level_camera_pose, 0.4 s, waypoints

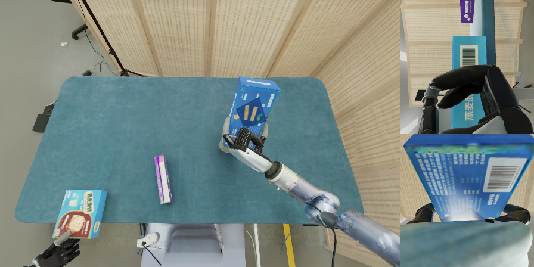R 142 445 207, 12 -5 99, -99 -6 12, 95, tips 2 78 130, -8 161 134, -17 81 89, -32 82 77, -48 76 69. L -450 713 -114, 42 0 91, 0 100 0, 75, tips 14 81 130, 28 148 142, 39 79 103, 47 79 80, 67 76 77. Camera 741, 1 93 36, 100 -1 0
R536611302512495599401494512095t500500500i500500500m500500500r500500500l500500500 L388678222542500591500600500075t500500500i500500500m500500500r500500500l500500500

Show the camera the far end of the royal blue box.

R515595290498445583400502499065t500499500i500501500 L388678221542499591500600501082
